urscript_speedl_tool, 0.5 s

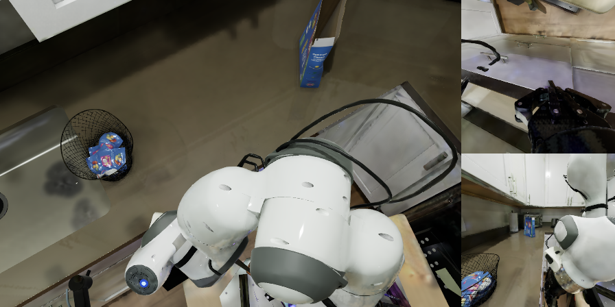R -151 1120 207, 7 88 48, -82 33 -47, 1. Camera 1068, 0 94 35, 100 0 0

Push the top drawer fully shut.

speedl(in_tool([0.000, 0.000, -0.001, 0.01, 0.01, 0.01]), a=5)
rq_move(255)
